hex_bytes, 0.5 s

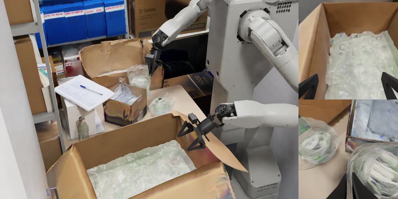R 9 1169 1862, -22 77 -60, -94 -1 33, 7. L 152 1090 1189, -81 50 -31, -36 -1 93, 89. Camera 1391, 0 59 81, 100 0 0

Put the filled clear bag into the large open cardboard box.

AD17693D68169BC7EEFFF800800800800800800031
